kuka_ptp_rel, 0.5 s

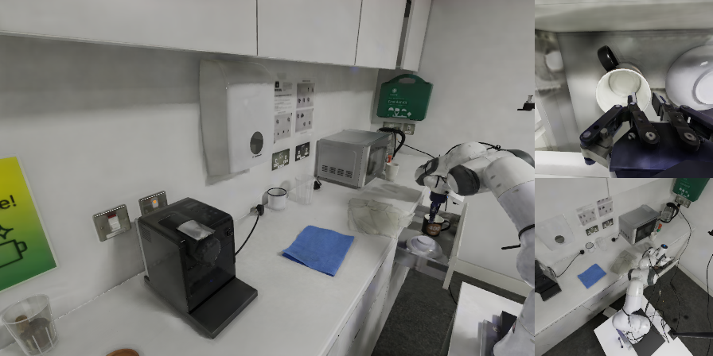R joints -44 60 -27 -71 29 125 -77, 342 -673 -103, 1 -2 -100, -2 100 -2, 31. Camera 226 789 590, 61 -71 -36, -76 -65 0

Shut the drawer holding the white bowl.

PTP_REL {A1 0.00, A2 -10.86, A3 -1.88, A4 -11.02, A5 0.06, A6 0.08, A7 -5.50}
GRIP(30.6)
